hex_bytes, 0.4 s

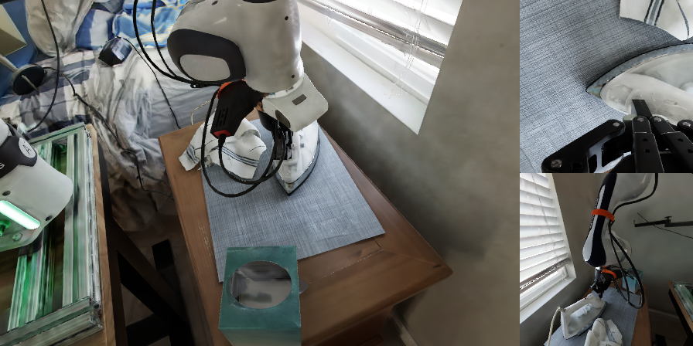R -2 449 457, 4 98 20, 16 -20 97, 0. Camera 546, -9 74 67, 99 13 0

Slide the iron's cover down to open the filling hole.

8027518CF800800800FFF
